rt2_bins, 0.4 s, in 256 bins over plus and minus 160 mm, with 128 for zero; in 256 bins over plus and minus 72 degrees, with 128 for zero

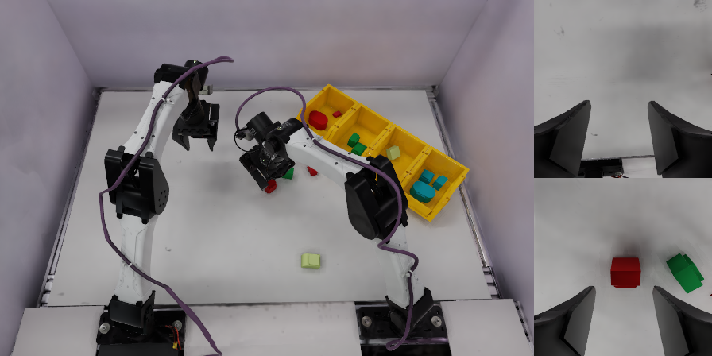R 373 -1 58, 26 22 -94, 65 -76 0, 58. L 439 187 131, 18 -4 -98, -6 -100 3, 60. Camera -149 25 952, 51 -2 -86, -2 -100 1

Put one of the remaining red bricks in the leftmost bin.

0 128 130 113 128 130 127 109 128 128 127 128 128 128 93
